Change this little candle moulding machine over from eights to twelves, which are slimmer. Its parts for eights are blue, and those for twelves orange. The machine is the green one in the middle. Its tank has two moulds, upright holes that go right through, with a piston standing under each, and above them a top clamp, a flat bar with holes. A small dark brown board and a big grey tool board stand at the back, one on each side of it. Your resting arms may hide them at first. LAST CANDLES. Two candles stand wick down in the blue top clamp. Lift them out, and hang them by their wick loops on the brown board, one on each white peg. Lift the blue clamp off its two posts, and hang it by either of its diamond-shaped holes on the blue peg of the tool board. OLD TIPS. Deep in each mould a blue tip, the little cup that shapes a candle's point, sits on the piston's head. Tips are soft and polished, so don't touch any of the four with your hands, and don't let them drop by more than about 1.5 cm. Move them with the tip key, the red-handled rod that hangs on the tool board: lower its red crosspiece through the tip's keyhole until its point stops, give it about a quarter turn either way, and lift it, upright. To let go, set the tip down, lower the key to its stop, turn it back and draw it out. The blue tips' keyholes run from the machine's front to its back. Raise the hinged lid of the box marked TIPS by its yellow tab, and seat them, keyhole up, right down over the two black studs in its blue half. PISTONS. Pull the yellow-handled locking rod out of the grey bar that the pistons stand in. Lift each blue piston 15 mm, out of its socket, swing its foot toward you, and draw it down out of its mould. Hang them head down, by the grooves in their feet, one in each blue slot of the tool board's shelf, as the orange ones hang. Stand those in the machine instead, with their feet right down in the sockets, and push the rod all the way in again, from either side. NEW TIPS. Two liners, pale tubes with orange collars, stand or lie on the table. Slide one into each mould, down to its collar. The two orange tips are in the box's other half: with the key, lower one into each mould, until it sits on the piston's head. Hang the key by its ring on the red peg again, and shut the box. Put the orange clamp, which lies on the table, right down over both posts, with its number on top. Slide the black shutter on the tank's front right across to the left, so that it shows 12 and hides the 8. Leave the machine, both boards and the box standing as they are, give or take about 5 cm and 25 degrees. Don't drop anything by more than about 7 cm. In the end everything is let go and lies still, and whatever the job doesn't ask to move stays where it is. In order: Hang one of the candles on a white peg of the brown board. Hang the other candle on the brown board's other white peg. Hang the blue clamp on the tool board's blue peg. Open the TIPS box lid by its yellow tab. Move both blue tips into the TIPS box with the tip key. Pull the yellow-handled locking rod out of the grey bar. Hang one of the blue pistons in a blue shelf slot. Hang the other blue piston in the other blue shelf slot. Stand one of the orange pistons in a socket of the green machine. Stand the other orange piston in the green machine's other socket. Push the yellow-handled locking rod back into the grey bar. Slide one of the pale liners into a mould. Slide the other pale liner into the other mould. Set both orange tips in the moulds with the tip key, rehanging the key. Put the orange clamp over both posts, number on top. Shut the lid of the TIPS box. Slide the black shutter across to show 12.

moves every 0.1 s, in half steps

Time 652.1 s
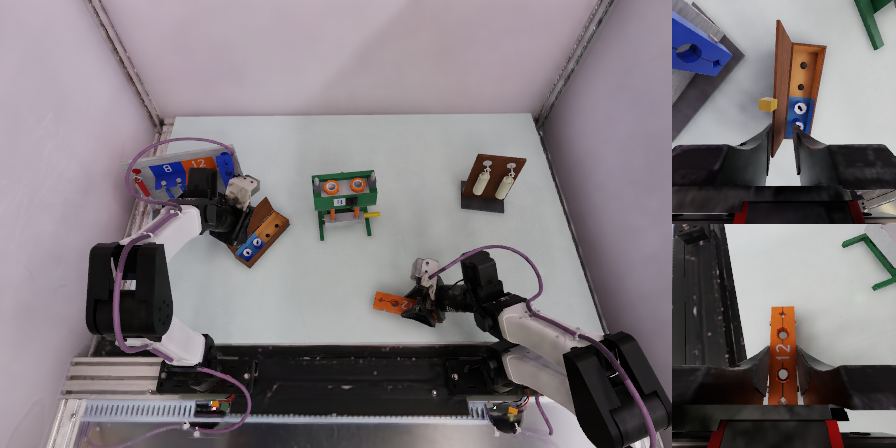C559 R536726334413546519525506597038 L440724379529585544585498448029

R484428541520500509490 L516472502510498500500
R484440541522500511490 L516472502510500499500
R483442545524500511490 L516474500510500499500
R481436549528500512490 L516478498508498499500
R481436551528500514490 L516480496508498499500
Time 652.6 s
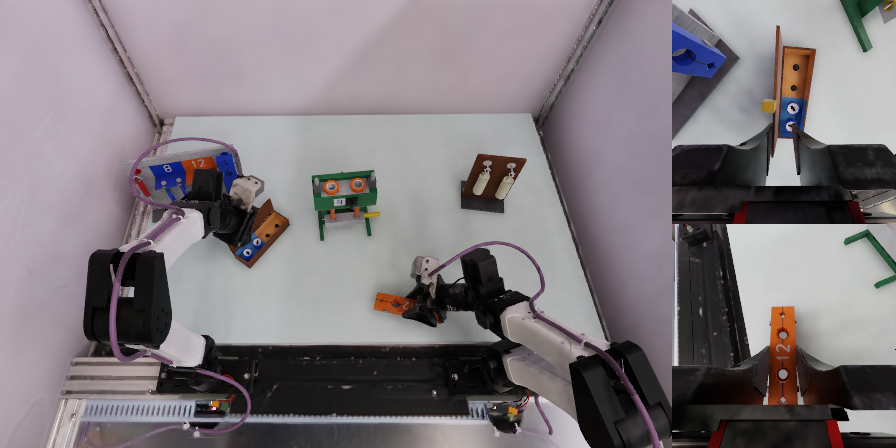C559 R536726334414547518525509596038 L443722378529585544585498448029

R481438547528500514490 L518480497508498499500
R484450539524500513490 L516482498508498499500
R488464526520498509490 L516484498508498499500
R491474518513498506490 L516484498508498499500
R493484509507498505490 L516486498508498499500
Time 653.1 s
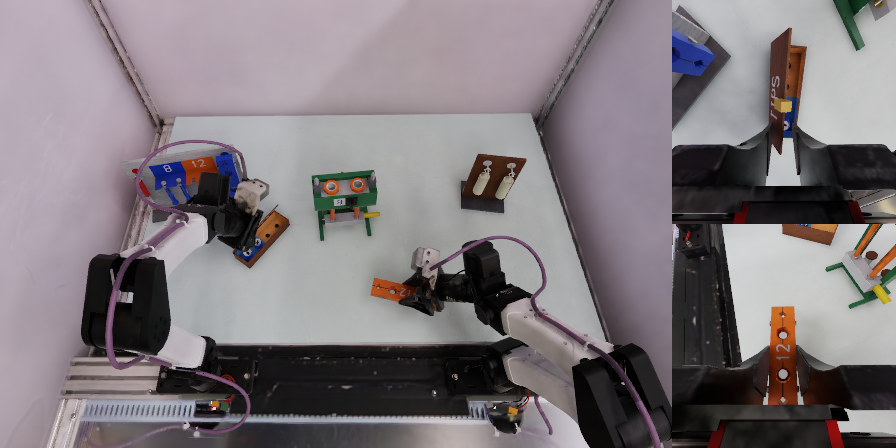C559 R534720339412542523525500597038 L446722375529585544585498448029

R494490503 L516486500508498499500
R498496498 L516488502510498499500
R499500496 L517488504510498499500
R499502496 L515490504510498499500
R501504496 L515488506512498498500
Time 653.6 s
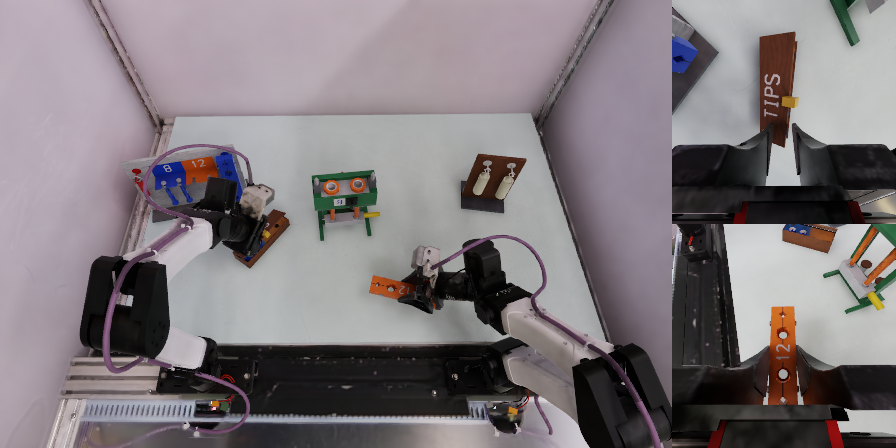C559 R533718340411540523524498597038 L449724372529586543585498448029

R502504498 L510486511512498498500
R502504498 L506482513512498498500
R502504498 L503478518512498498500
R502504498 L503478518512498498500
R502504498 L503478518512500498500
R502504498 L503478518512500498500
